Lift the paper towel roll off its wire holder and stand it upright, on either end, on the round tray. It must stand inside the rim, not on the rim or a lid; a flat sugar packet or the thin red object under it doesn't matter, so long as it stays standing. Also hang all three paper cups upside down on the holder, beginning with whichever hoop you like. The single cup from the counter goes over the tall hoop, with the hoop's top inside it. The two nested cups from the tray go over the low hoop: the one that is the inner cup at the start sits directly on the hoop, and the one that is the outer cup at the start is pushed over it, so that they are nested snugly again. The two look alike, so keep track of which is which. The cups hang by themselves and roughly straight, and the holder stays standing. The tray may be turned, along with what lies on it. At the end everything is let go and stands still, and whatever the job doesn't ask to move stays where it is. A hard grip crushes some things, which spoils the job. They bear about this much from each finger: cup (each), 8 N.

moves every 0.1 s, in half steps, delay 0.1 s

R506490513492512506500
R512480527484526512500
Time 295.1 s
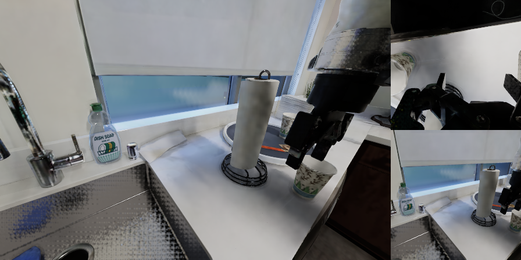C524 R556544308494600497411493455084e644445231

R519470538474538517500
R523462541469544519500
R522456543465544518500
R519454540463544518500
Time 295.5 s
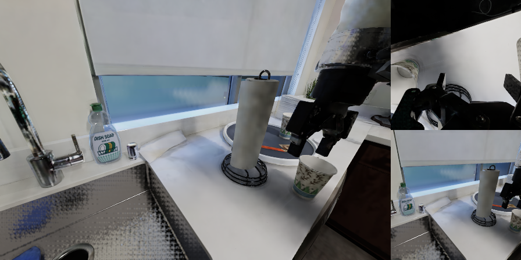C524 R560542313486598488406483471084e645444232

R515456538463544518500
R513458540463544518500
R512460542461544517500
R514460542461544517500
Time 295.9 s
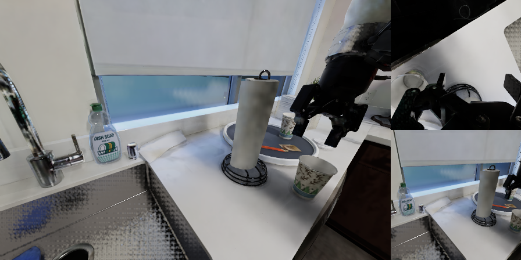C524 R565536318474594477404472496084e645444235

R513458544461544517500
R511458545461544517500
R509456545461542517500
R508456547461542517500
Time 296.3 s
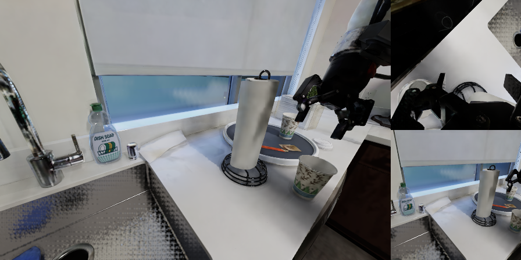C524 R569532324461586469408466522084e645444239

R506456548461542517500
R505456550461544517500
R503456551463544518500
R502454553462542519500
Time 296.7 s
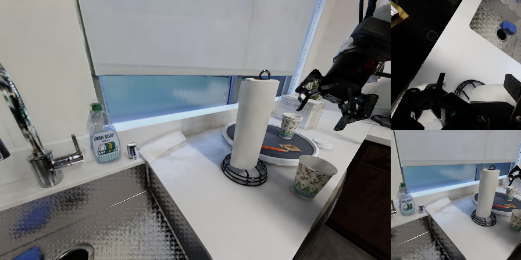C524 R572527330447577465419465547084e644443244

R500454552462542519500
R498454554462542519500
R494454557464542520500
R493454556464542520500
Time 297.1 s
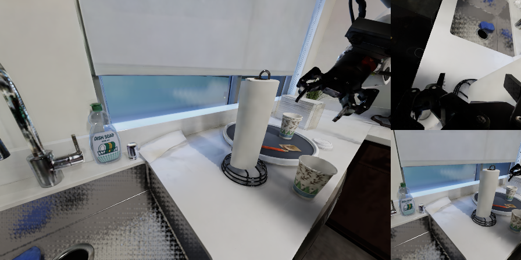C524 R573522336433566466434469568084e644443247

R490452558464542520500
R488452559464542520500
R485452560464542520500
R482452563464542520500
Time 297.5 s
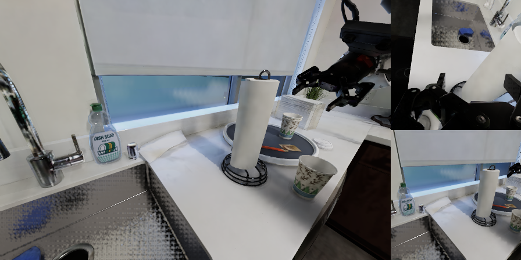C524 R572517343421554472453476585084e644443250

R480456563466540521500
R481460561469536517500
R482468555474530515500
R487476542482520511500
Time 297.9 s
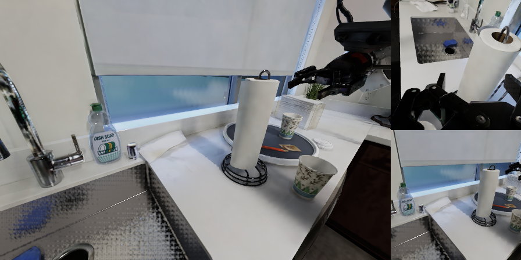C524 R570512350412543480472487595084e644444251

R488478538485518508500
R488478536487516508500
R488476536487516508500
R487478534489516509500
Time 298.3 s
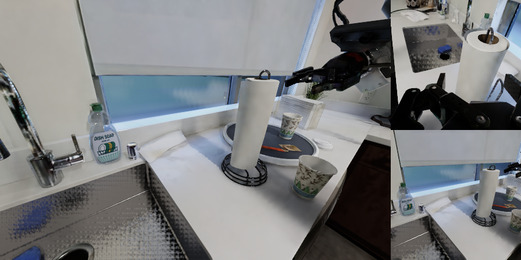C524 R568511353409539484480494598084e643444252

R487478534489516507500
R485480533489516507500
R486482529489512507500
R486486523492508506500
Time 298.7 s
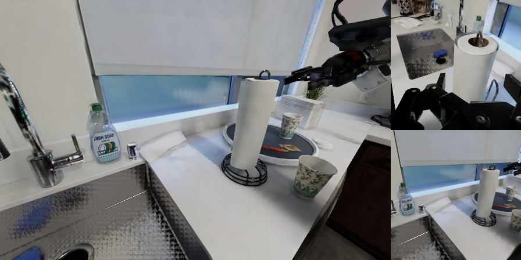C524 R568509356408536488486498599084e643444252

R488490519494506505500
R490490518497504503500
R490490518497504503500
R491490514
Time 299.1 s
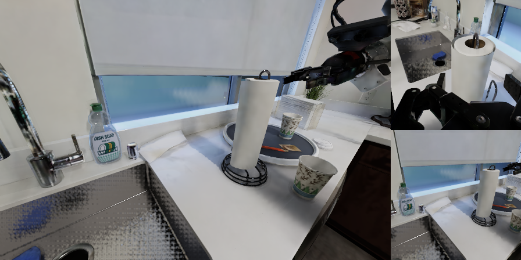C524 R567508357407535489488500599084e643444253

R493494510
R496496507
hold
hold
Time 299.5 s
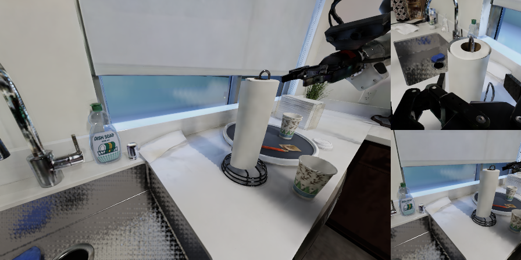C524 R566507358407534489489500599084e643444254

hold
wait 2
R475512494
R447524489
R443528488
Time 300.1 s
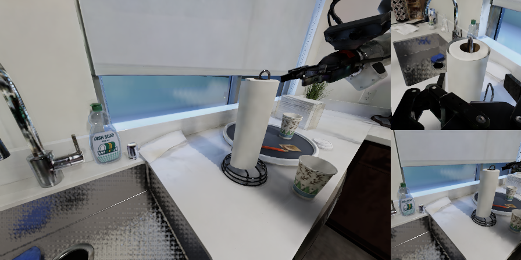C524 R565507359407534490489500599084e642444254

R431536484
R434538483
R438534484
R459526485
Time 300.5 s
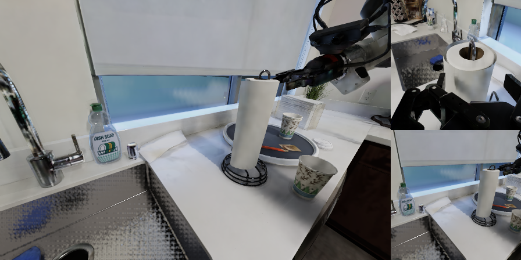C524 R554511358407534489489501599084e640444256

R466522487
R473518487
R474518490
R475518488
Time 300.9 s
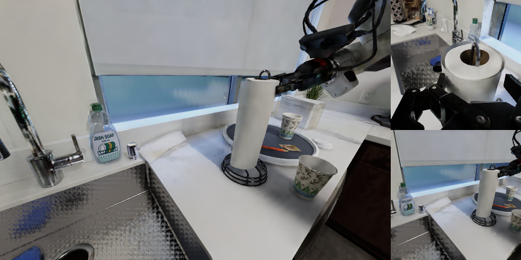C524 R548514357407534489490503599084e638444258

R476518488
R480516490506498502500
R482516490506498502500
R482516490506498500500
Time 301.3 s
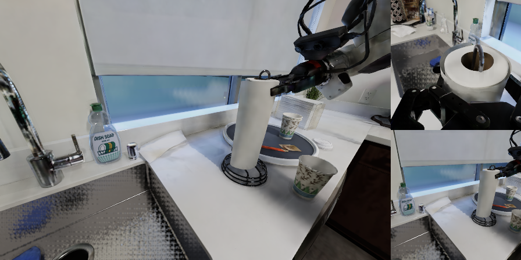C524 R545515357407534489490503599084e637444259

R484514491506498500500
R488512492508498501500
R494508494508498501500
R497508495508500502500
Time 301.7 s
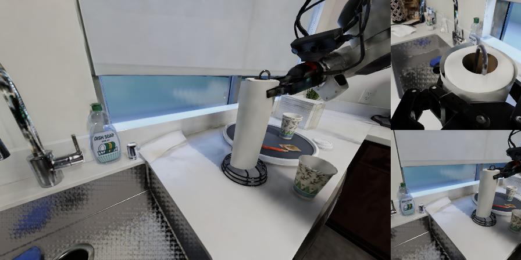C524 R543516356407534489489503599084e637444259

R499506496506500502500
R500508494506498502500
R501508492
R500506494
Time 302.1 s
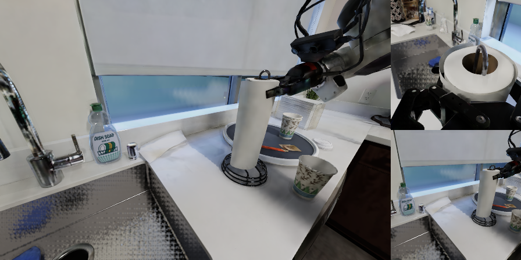C524 R542516356407534489489501599084e637444259

R501504496
hold
R504498499
R504496499
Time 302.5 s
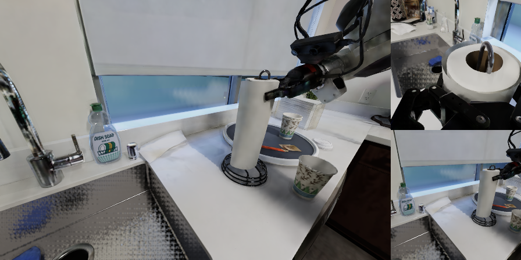C524 R542517356407534489489500599084e637444259

R503496499
R501496498
R501496498
R501496498
